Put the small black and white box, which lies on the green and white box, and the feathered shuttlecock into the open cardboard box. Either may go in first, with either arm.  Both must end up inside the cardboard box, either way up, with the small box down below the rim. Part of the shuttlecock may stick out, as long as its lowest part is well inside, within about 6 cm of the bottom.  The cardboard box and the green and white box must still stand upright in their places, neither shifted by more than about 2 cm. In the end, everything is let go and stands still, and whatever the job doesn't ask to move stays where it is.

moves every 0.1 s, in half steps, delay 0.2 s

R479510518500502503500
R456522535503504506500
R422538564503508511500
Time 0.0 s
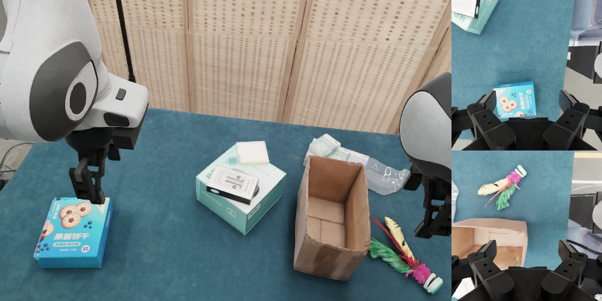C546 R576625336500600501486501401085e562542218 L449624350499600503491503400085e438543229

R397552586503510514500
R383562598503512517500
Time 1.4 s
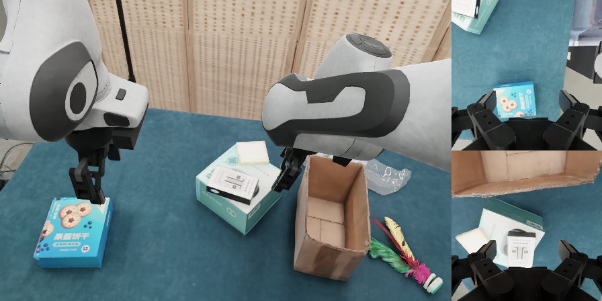C546 R525650378475596510470502405085e561536269 L449624350499600503491503400085e438543229

R441558554500510511500
R455558540500508511500
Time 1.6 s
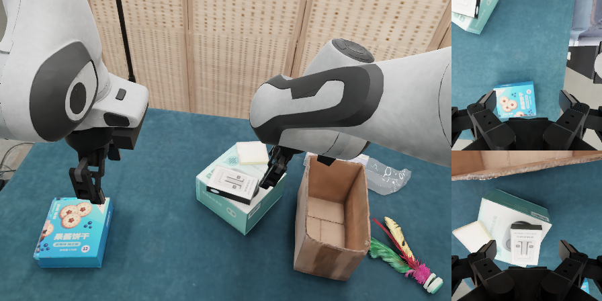C546 R521654382473596510468501405085e560537276 L449624350499600503491503400085e438543229

R466558528501508510500
R479544518501504507500
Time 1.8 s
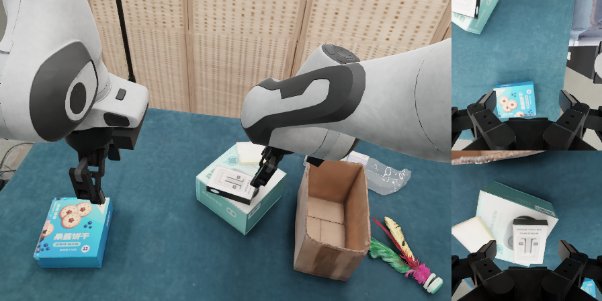C546 R517658385471595511466500406085e560539281 L449624350499600503491503400085e438543229

R484528513
R487512510
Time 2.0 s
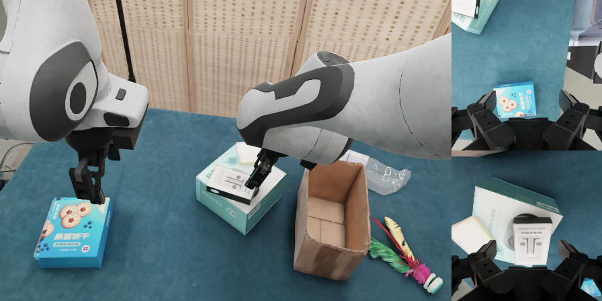C546 R516662386469595511464499407085e559540284 L449624350499600503491503400085e438543229

R490504510
R490502507
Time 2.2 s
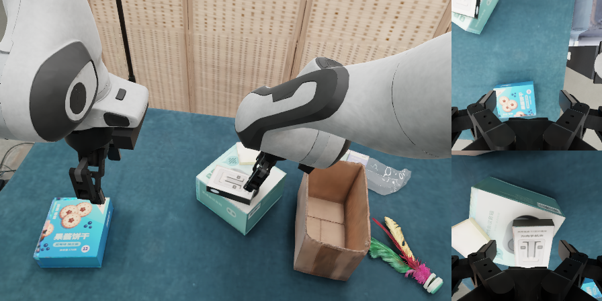C546 R516663386469595511464499407085e559541285 L449624350499600503491503400085e438543229

R490504507
R493504504
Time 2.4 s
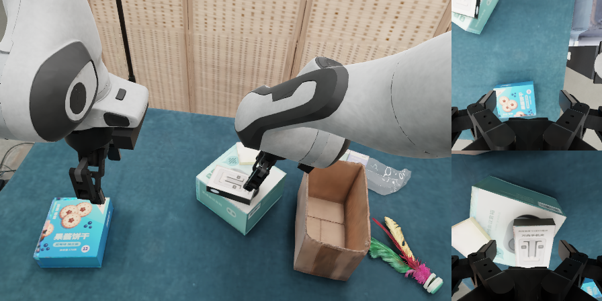C546 R516663387469594511464499407085e559541285 L449624350499600503491503400085e438543229

R494506503
R496504501
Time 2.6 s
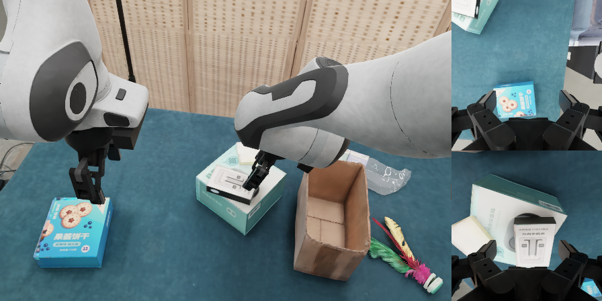C546 R515663387468594512464499407085e559541286 L449624350499600503491503400085e438543229

hold
hold
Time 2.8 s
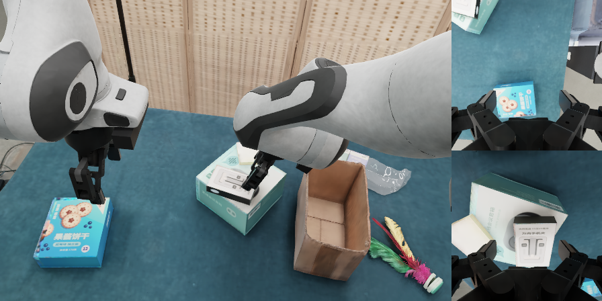C546 R515664387468594512464500407085e559541286 L449624350499600503491503400085e438543229

hold
hold
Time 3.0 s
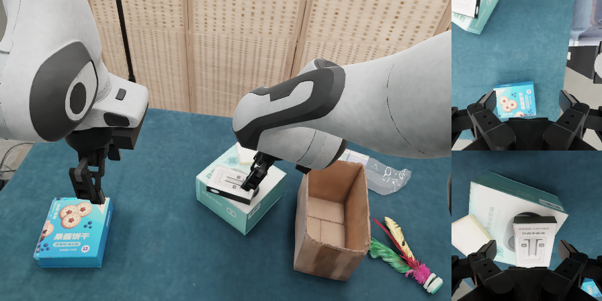C546 R515664387468594512464500407085e559541286 L449624350499600503491503400085e438543229

hold
R494514494
R487530487
R486542486
R487548484
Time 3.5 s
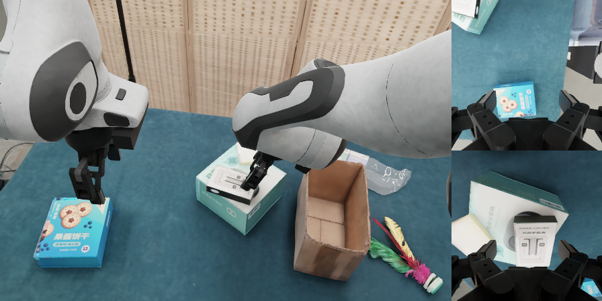C546 R514664387468594512464500407085e558541287 L449624350499600503491503400085e438543229

R493546484
R499532487
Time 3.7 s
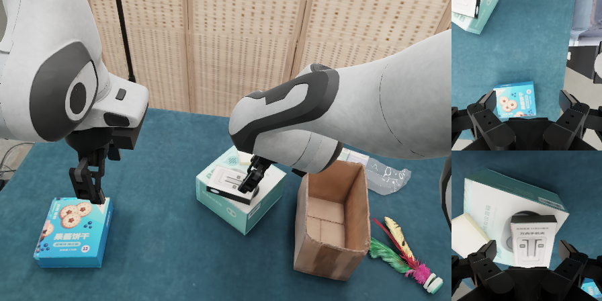C546 R512668387468594512464500407085e558542289 L449624350499600503491503400085e438543229

R501524490
R501518493
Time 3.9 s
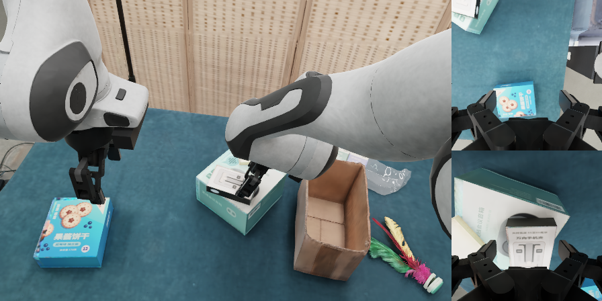C546 R512671386468594512464499407085e557543290 L449624350499600503491503400085e438543229

R501518493
R501520493
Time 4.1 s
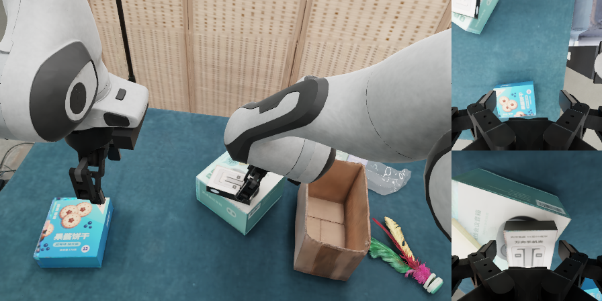C546 R512672386468594512464499407085e557544291 L449624350499600503491503400085e438543229

R500522494
R500522494
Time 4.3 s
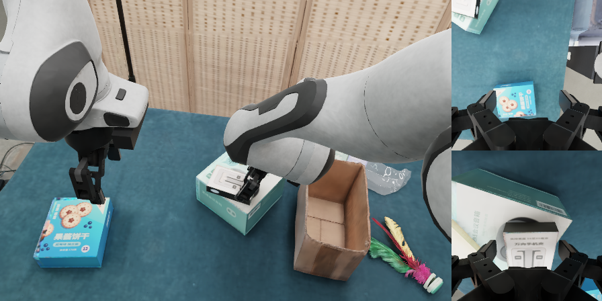C546 R511673386468594512464499407085e557544292 L449624350499600503491503400085e438543229

R500516494
R500510494
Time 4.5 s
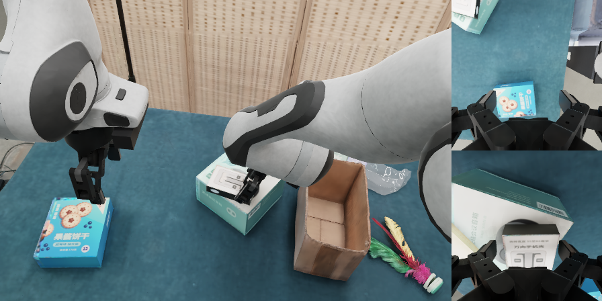C546 R511675386468594512464499407085e557545293 L449624350499600503491503400085e438543229

R500504494
R501500496
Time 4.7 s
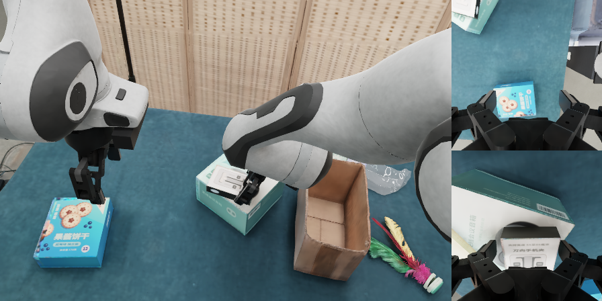C546 R511676386468594512464499407085e557545294 L449624350499600503491503400085e438543229

R501498496
R503500494
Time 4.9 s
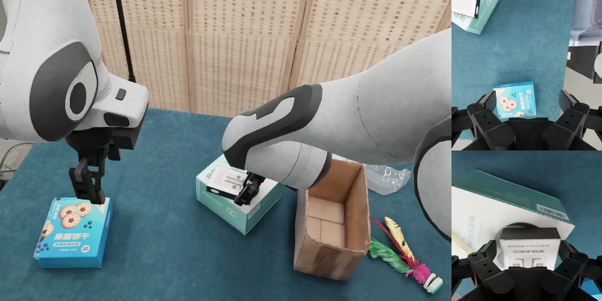C546 R511676386468594512464500407085e557545294 L449624350499600503491503400085e438543229

R503500494
R503500494
R501498496
R503498497
R501496499
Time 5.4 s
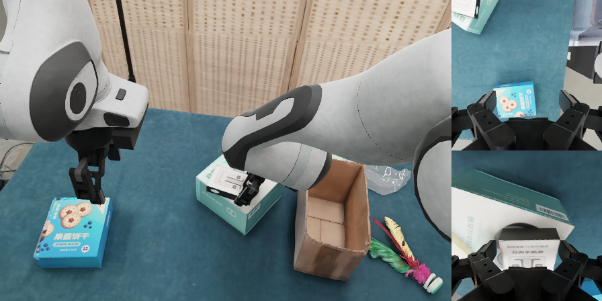C546 R511676386468594512464500407085e557545294 L449624350499600503491503400085e438543229

R501496499
R501496499
R501496499
R501496499
R501496499
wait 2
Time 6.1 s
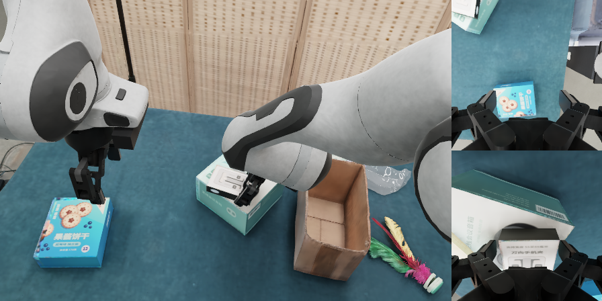C546 R511676386468594512464500407085e557545294 L449624350499600503491503400085e438543229

hold
hold
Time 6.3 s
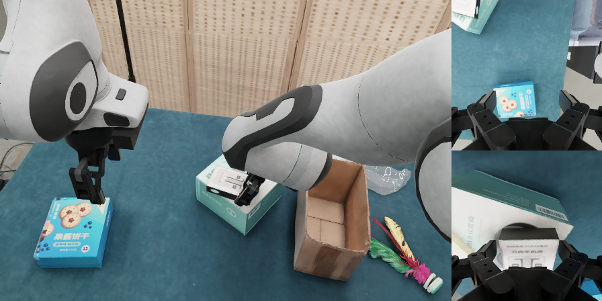C546 R511676386468594512464500407085e557545293 L449624350499600503491503400085e438543229

hold
R500502500500500500460
R500500500500500500460
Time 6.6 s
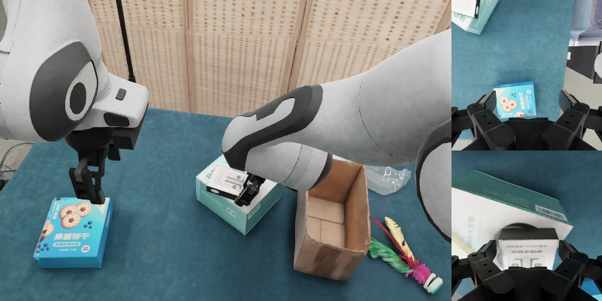C546 R511676385468594512464500407085e557545293 L449624350499600503491503400085e438543229

R500500500500500500460
R500500500500500500460
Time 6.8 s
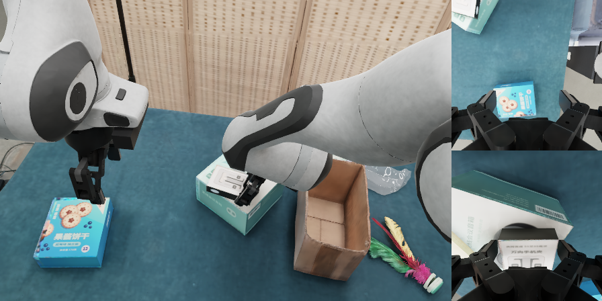C546 R512676385468594512464500407073e557545293 L449624350499600503491503400085e438543229

R501504501500502500460
R501504501500502500460
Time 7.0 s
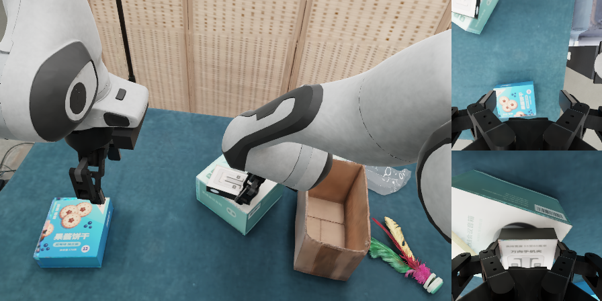C546 R511675385468594512465500407066e557544293 L449624350499600503491503400085e438543229

R500504503500502500460
R500502503
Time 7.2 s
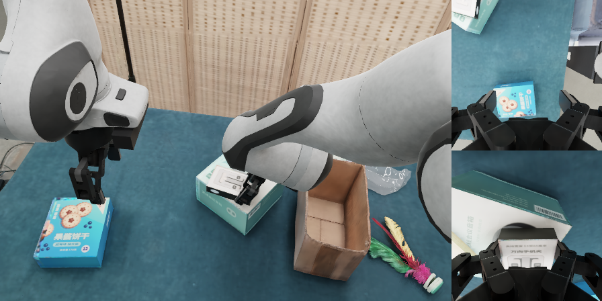C546 R511675385468594512464500407066e557544293 L449624350499600503491503400085e438543229

R500502503
R500502503
R500502503
R500476503
R500450503
R525416494496496484490
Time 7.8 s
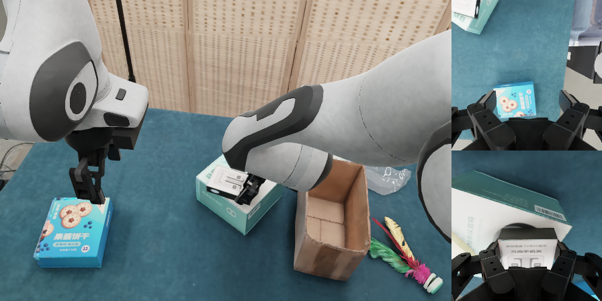C546 R512675385468594512464500407066e557544293 L449624350499600503491503400085e438543229

R549388484493492467490
R583380470489490455490
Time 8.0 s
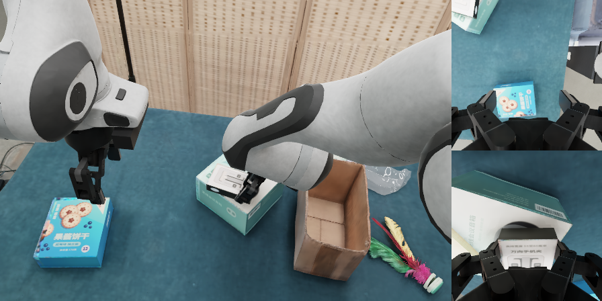C546 R512673386469594513464501407066e557543291 L449624350499600503491503400085e438543229

R603384462486490449490
R620398453484492448490
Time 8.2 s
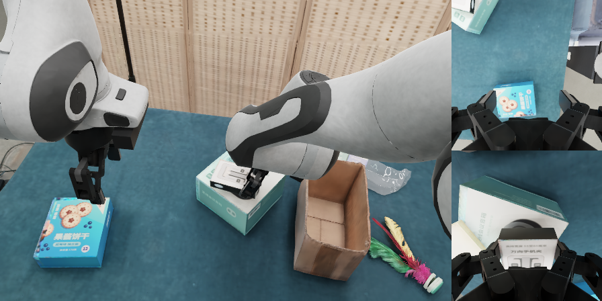C546 R516665385478597510467502406066e558541286 L449624350499600503491503400085e438543229

R630412452484492445490
R636422452484492445490
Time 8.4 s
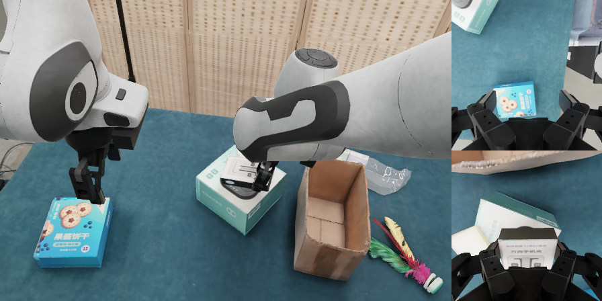C546 R526656381494600505471503404066e560538278 L449624350499600503491503400085e438543229

R637428453484492445490
R634432456484492448490
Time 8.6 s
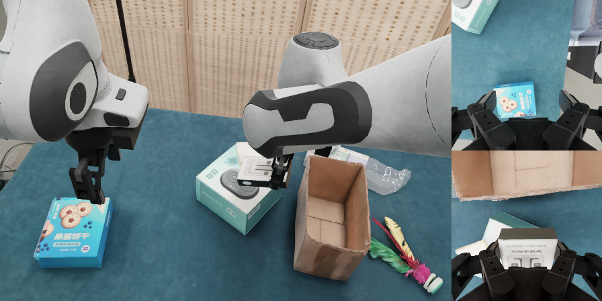C546 R533652379503600503473503404066e561537275 L449624350499600503491503400085e438543229

R633432460483492449490
R620438467484494453490
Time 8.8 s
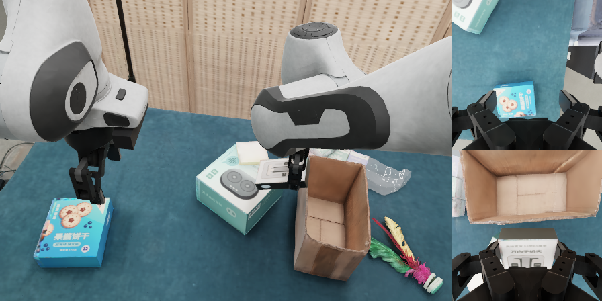C546 R542648375516599499476503403066e561536271 L449624350499600503491503400085e438543229

R607442472487496459490
R590450477490498465490
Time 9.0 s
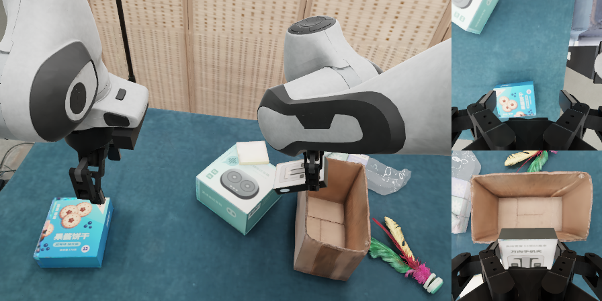C546 R551645373527596496479501402066e562535269 L449624350499600503491503400085e438543229

R579454480491498469490
R558462487494500477490
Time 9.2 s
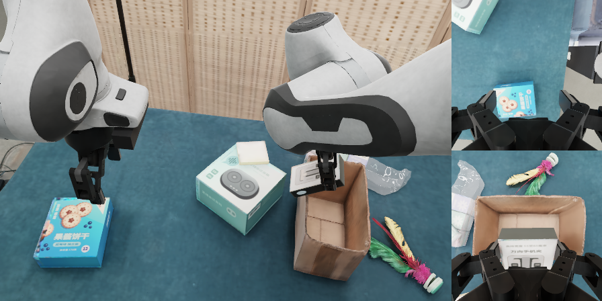C546 R556642371534594494481500402066e562535268 L449624350499600503491503400085e438543229

R541470493496502484490
R530474496497502489490
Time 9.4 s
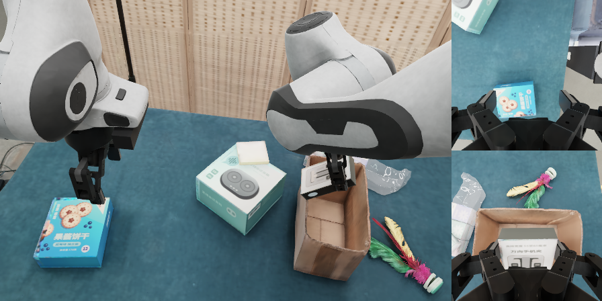C546 R560641370539592493482500402066e562535267 L449624350499600503491503400085e438543229

R525478497499502490490
R524478499499502490490
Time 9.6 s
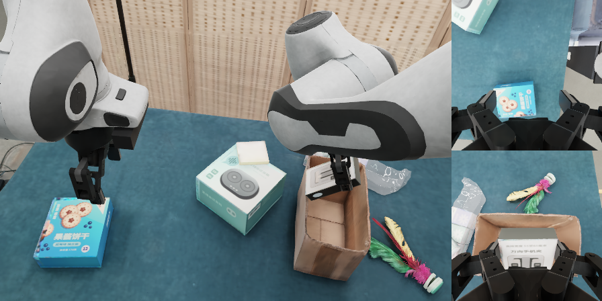C546 R561640369539592492482500402066e563535267 L449624350499600503491503400085e438543229

R524478499499502490490
R520480500499502493490
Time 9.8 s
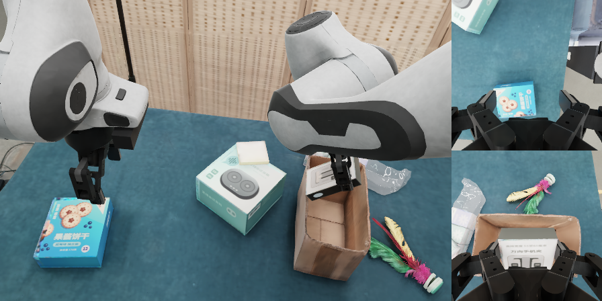C546 R561640369540591492482499402066e563535267 L449624350499600503491503400085e438543229

R514486500
R506494500
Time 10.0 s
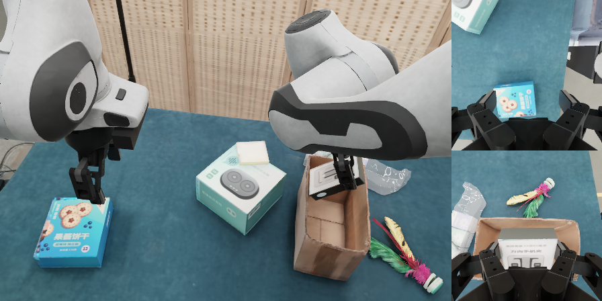C546 R563638369542590491482499402066e563535267 L449624350499600503491503400085e438543229

R501500499
hold
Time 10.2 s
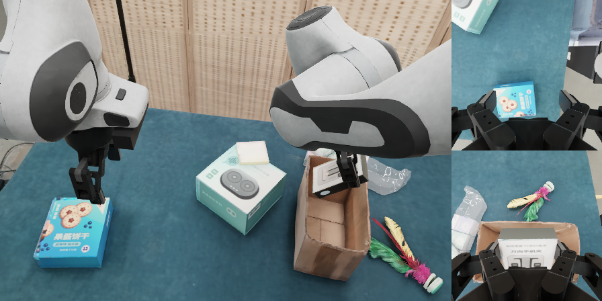C546 R564637369543590491481500402066e563535267 L449624350499600503491503400085e438543229

hold
hold
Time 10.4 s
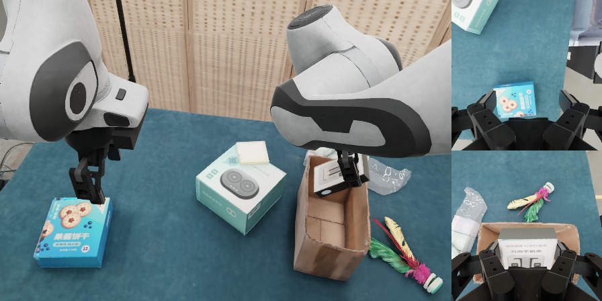C546 R564638369543590491481499402066e563535267 L449624350499600503491503400085e438543229

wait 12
R510528499
R518556496501502501490
R521560496
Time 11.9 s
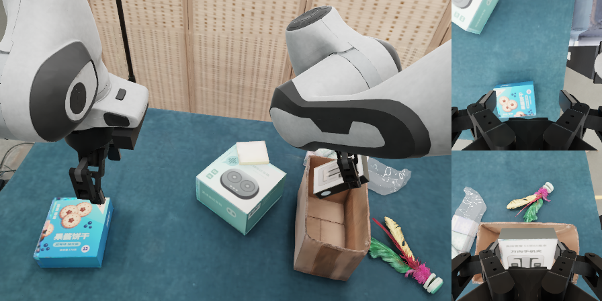C546 R564638369543590491481499402066e563535267 L449624350499600503491503400085e438543229

R521578499
R517586503
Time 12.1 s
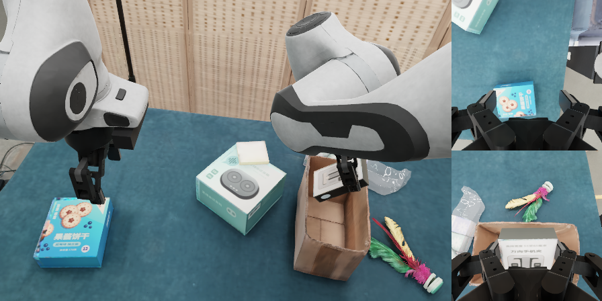C546 R565642368543590490480499402066e563535268 L449624350499600503491503400085e438543229

R514594506
R510576507
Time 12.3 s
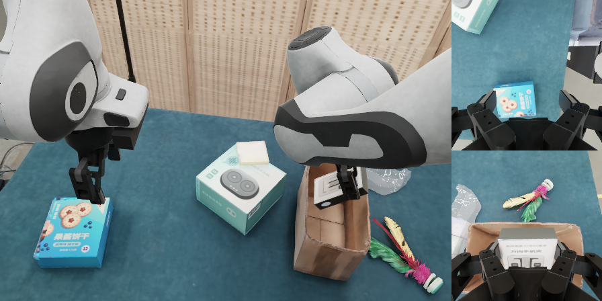C546 R566648367543590490480499402066e563536270 L449624350499600503491503400085e438543229

R508580508
R507582510
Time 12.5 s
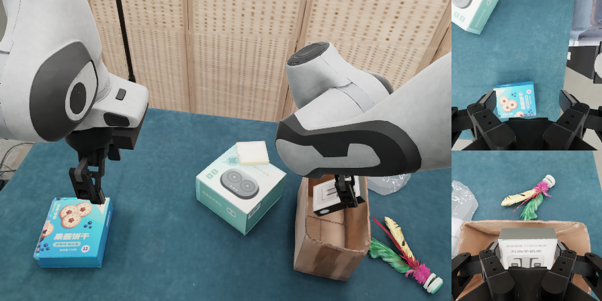C546 R566655367543590490480499402066e562536273 L449624350499600503491503400085e438543229

R507592510
R508576508
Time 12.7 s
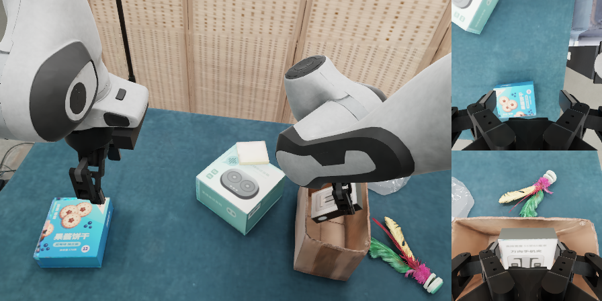C546 R566660367543590490480499402066e562537276 L449624350499600503491503400085e438543229

R508576508504502513490
R510572510507502521490
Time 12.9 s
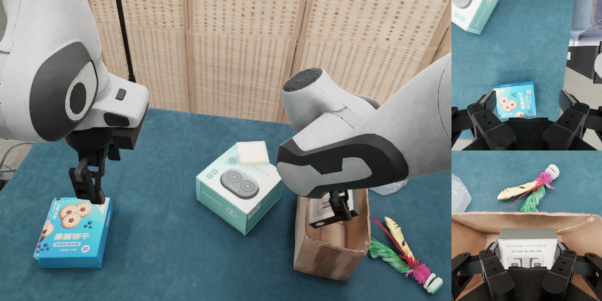C546 R566666367543590490480499402066e562538280 L449624350499600503491503400085e438543229

R513566510509502528490
R511548506506502523490
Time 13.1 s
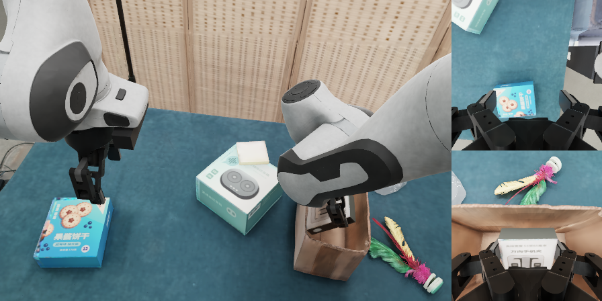C546 R566672367541591491480499402066e562539283 L449624350499600503491503400085e438543229

R510540504503500523490
R504534504504498521490
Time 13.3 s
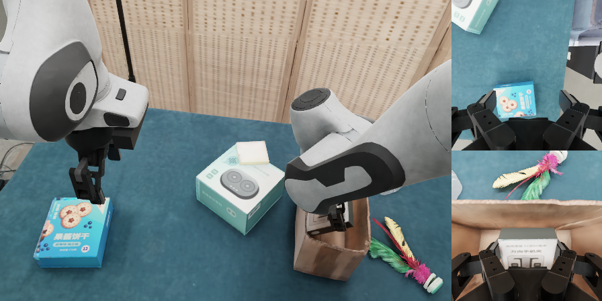C546 R567676367535593493479500402066e563540284 L449624350499600503491503400085e438543229

R500532506504498521490
R501530504504498518490
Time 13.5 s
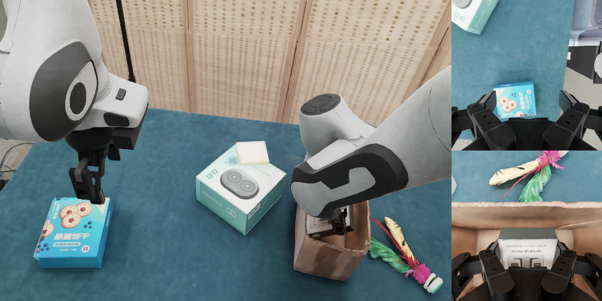C546 R567679367532595493479500402066e564540285 L449624350499600503491503400085e438543229

R504528504503498517490
R506524506503498517490
